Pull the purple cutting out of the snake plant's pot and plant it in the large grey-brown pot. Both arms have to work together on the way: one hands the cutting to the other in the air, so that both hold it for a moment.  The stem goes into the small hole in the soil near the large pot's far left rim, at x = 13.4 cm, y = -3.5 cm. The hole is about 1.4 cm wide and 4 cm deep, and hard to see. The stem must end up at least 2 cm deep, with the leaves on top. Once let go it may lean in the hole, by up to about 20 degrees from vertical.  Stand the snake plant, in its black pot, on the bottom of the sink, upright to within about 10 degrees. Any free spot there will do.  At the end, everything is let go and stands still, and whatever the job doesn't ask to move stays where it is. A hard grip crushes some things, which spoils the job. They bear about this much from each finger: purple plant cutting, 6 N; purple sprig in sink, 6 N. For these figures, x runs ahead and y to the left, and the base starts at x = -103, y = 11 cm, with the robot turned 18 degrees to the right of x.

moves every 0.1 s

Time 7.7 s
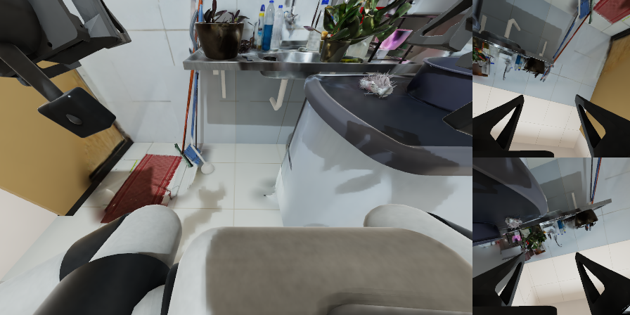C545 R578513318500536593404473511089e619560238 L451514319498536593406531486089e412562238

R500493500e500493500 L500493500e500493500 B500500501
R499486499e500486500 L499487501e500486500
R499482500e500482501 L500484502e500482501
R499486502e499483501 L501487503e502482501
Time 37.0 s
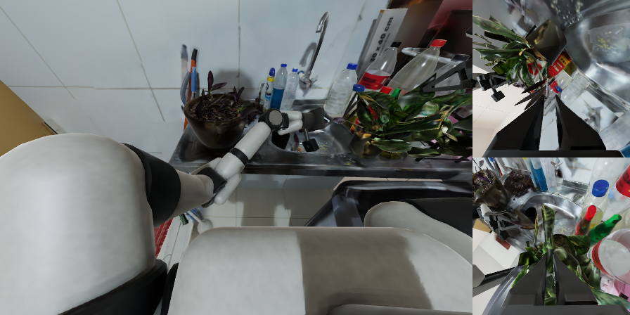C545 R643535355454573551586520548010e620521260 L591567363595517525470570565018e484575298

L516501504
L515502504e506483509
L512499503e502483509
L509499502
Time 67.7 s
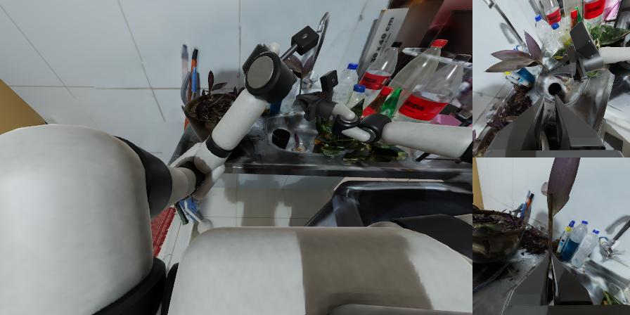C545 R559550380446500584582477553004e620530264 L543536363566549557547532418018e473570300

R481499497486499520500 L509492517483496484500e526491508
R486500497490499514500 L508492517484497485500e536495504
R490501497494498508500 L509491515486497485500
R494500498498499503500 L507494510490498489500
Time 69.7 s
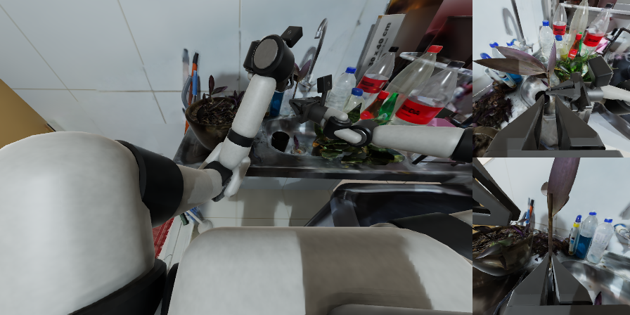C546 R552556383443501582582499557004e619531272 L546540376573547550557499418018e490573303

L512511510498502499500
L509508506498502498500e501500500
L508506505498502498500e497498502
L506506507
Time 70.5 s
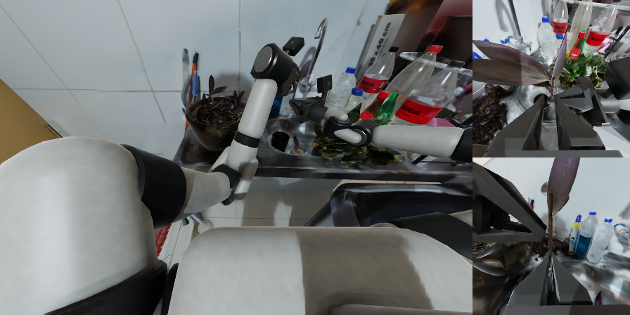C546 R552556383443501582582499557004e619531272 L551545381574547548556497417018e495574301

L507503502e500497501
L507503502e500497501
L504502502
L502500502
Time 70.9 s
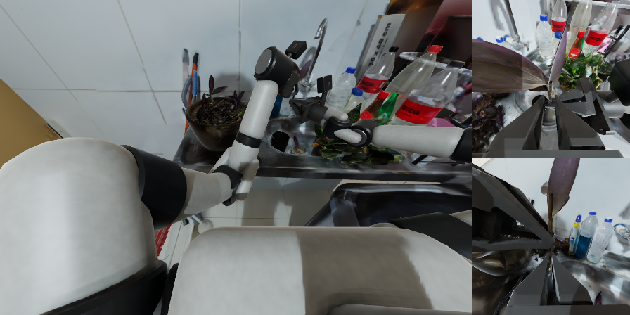C546 R552556383443501582582499557004e619531272 L554547382575547547555496417018e496574301

L503499502
L502499501
hold
hold
hold
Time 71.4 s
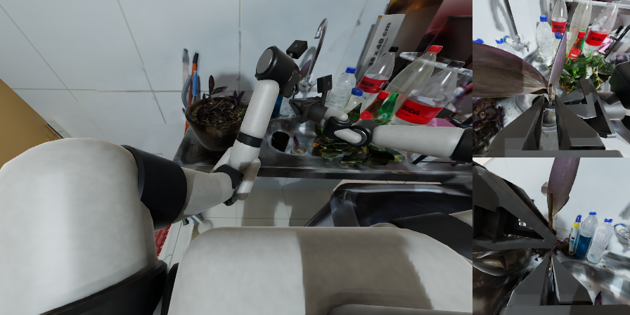C546 R552556383443501582582499557004e619531272 L555547382575547547555497417018e496574301

L500500500499501500488
L500500500499501500488
L500499500500500500495
hold
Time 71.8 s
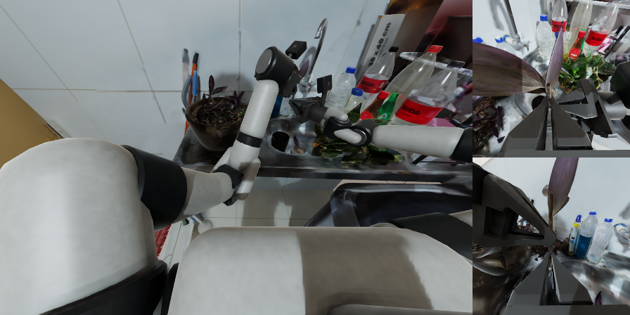C546 R552557383443501582582499557004e619531272 L555548383575547547555496417004e496574301

hold
hold
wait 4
R500499500500500501521
R500499500500500501521
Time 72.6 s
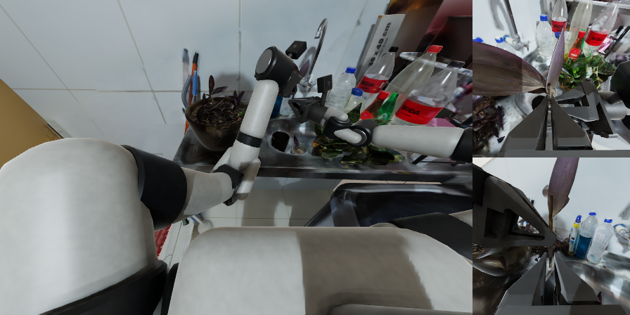C546 R552556383443501582582499557013e619531272 L555548383575547547555496417004e496574301

R500500500499500500512
hold
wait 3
R500499500
R502499498
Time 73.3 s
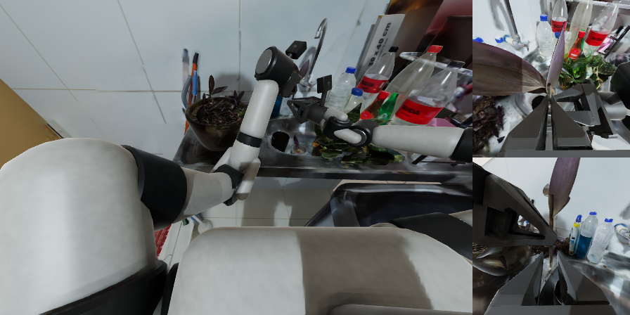C546 R552556383443501582582499557024e619531272 L555548383575547547555496417004e496574301

R503498496
R510498488
R515499481
R519498476 L497498499
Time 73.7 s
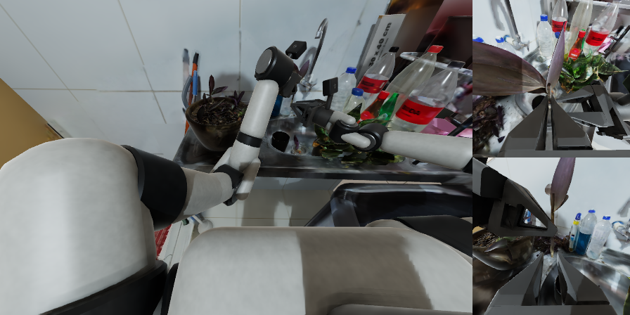C546 R555557377443502582582500557024e622537264 L554548383575547547555496417004e496574301

R521496474 L494496499
R521495475 L483492498
R521495477 L472488496
R515495484 L465488497
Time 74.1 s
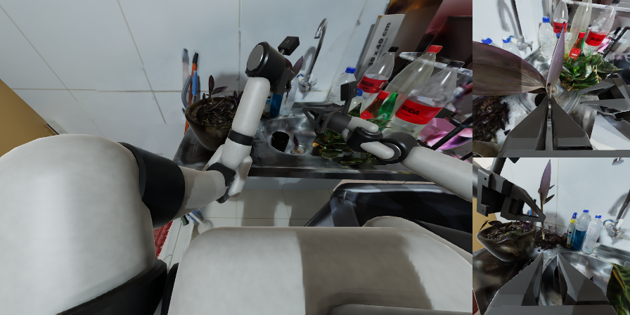C546 R563556368443501582582500557024e624552250 L547544382575547547555496417004e490574302

R509500491 L464489497
R503501495 L471492498e467493507
R501498497 L471493499e466494505
L466494501501499502500
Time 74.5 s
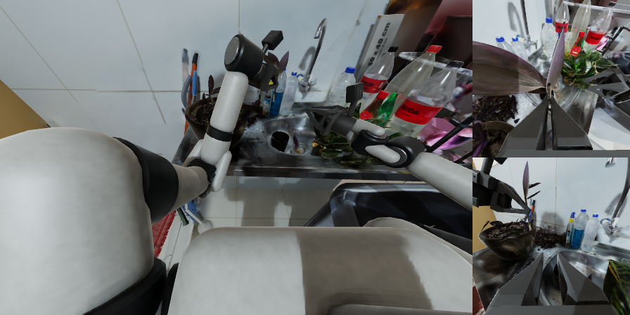C546 R564556366443501582582500557024e624556246 L534542381575547547555497417004e478572304

L462494502
L479496499
L478496500500500500500
L472494499501500500500
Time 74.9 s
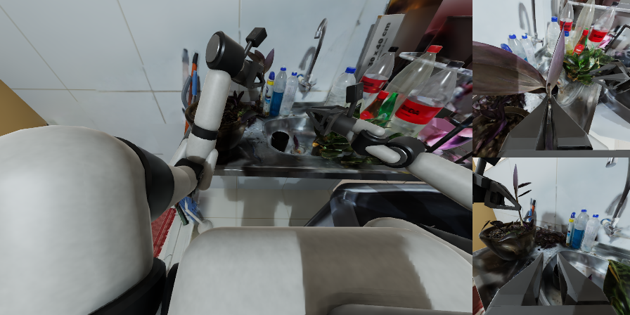C546 R564556366443501582582500557024e624556246 L525541382574547548556497417004e471572304

L461493502e465494497
L476496500e471493498
L474496502
L470494501502500501500
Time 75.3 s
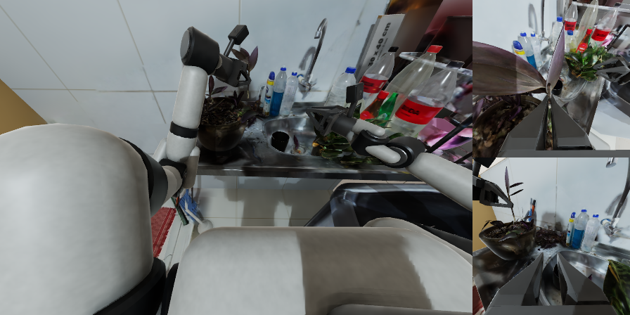C546 R564556366443501582582500557024e624556246 L513540382573547549557497418004e461571303

L462494502
L477497500e477494495
L477500501e476493494
L468500503
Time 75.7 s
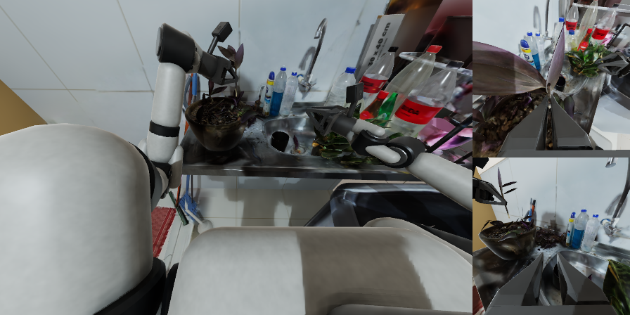C546 R564556366443501582582500557024e624556246 L499538383573546550557499418004e451569301

L459497505501498501500
L477501501
L478503501e481494492
L471504502e476492490
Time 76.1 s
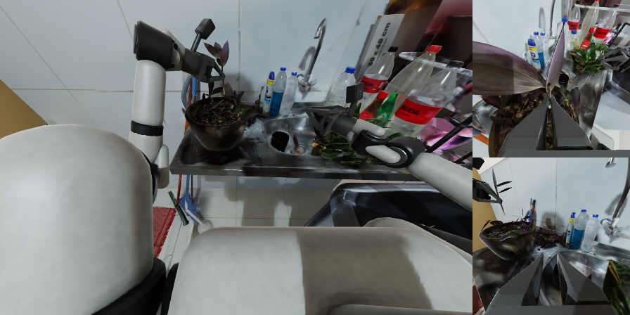C546 R564556366443501582582500557024e624556246 L488537384573546550557499418004e445568298

L457502506
L473503503
L478505501
L471504502e482492490
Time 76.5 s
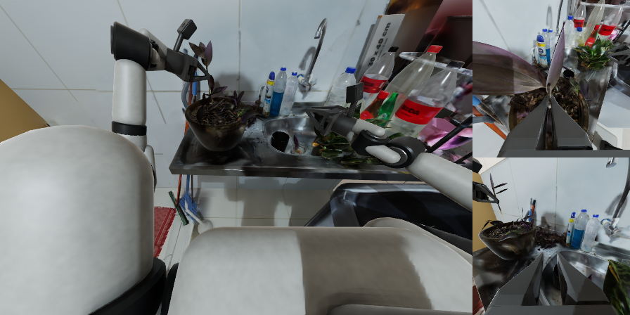C546 R564556366443501582582500557024e624556246 L478537386572546552558500418004e440566296

L462505505e478489488
L463511508
L467515510
L478515507
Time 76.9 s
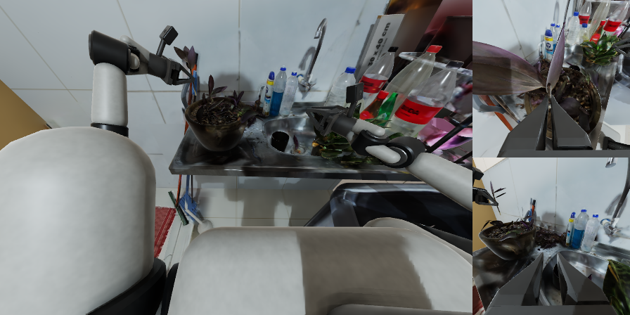C546 R564556366443501582582500557024e624556246 L462541390572546552559500419004e433564292

L482516507e490495493
L484515508e490493494
L480516510
L486513507
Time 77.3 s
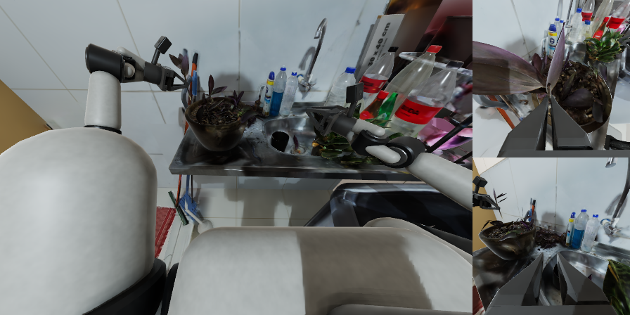C546 R564556366443501582582500557024e624556246 L455547393572546552558500419004e431563290

L489511506
L491509504
L493508503e494493497
L495505502e493492496
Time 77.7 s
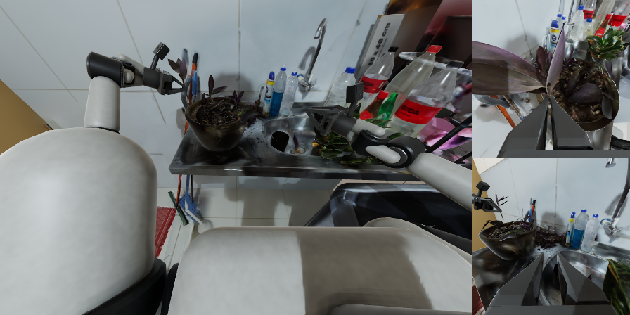C546 R564556366443501582582500557024e624556246 L452551395573546551558499419004e430562289

L493504503
L496501502
L497501502
L497501502
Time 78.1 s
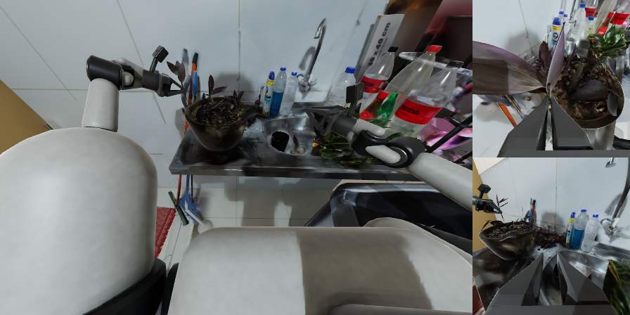C546 R564556366443501582582500557024e624556246 L450553396572546551558499419004e429561289

L496502502
Le496493499
Le496493499
L499497500
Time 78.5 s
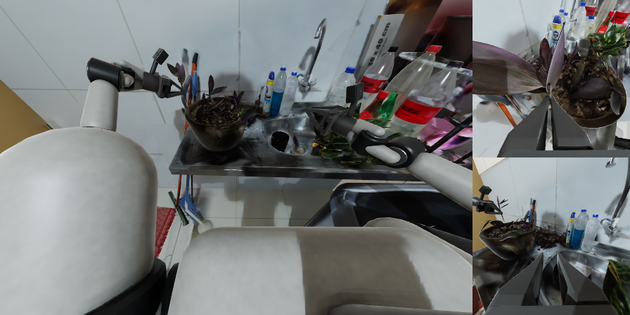C546 R564556366443501582582500557024e624556246 L449554396572547551558499419004e428561289

L499496500
L500496500
L500498500
hold
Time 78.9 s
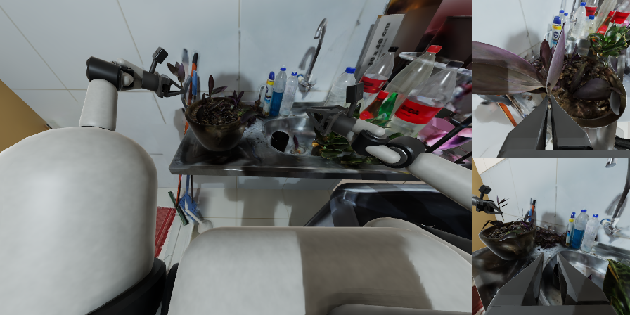C546 R564556366443501582582500557024e624556246 L449553396572547551558499419004e428560289

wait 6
L503499500
L507500499
L515501499
L522503498499500500500
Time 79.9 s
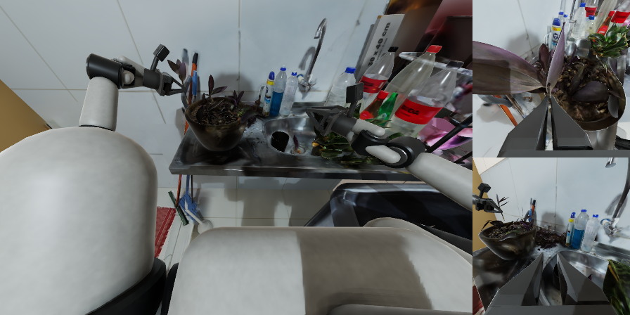C546 R564556366443501582582500557024e624556246 L452552396572547552558501419004e428560289

L517506499
L515507499
L514506499498499500500
L516506498
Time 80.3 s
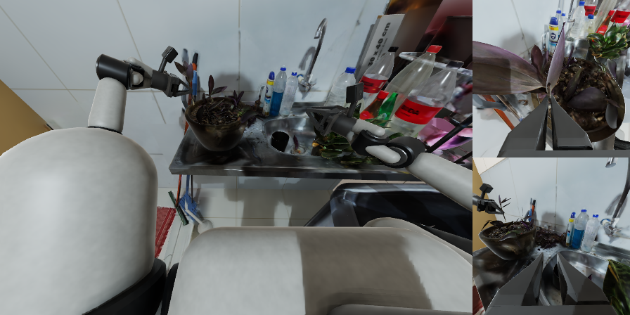C546 R564556366443501582582500557024e624556246 L458553395572547551558500419004e429562289

L512505499
L508506499
L507509499
L507510499
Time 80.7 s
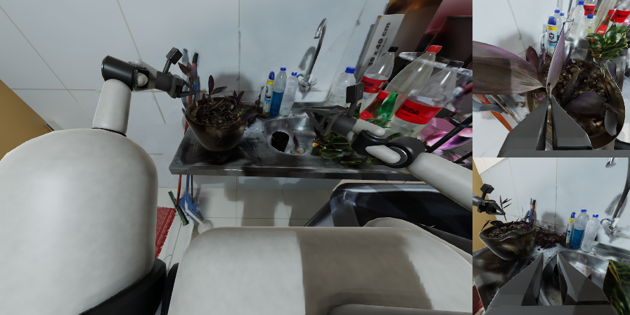C546 R564556366443501582582500557024e624556246 L461554395572547551558500419004e430563289

L506510500
L504509500
L503508500
L502506500
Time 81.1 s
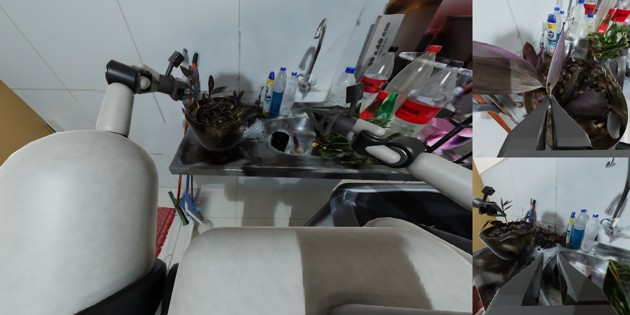C546 R564556366443501582582500557024e624556246 L462556395572547551558500419004e430565289

L502504500
L502503500
L502503500
L502502500
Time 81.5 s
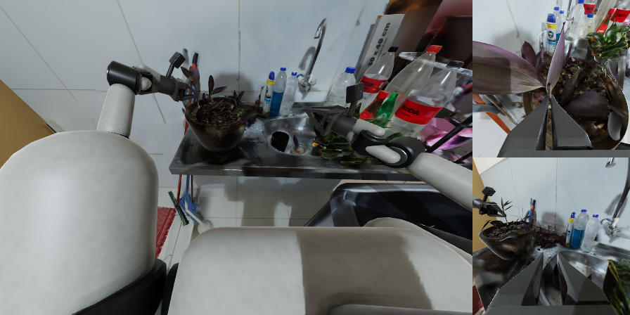C546 R564556366443501582582500557024e624556246 L462557395572547551558499418004e431565289

hold
hold
L499501500
L499502500500500501500
L499505499
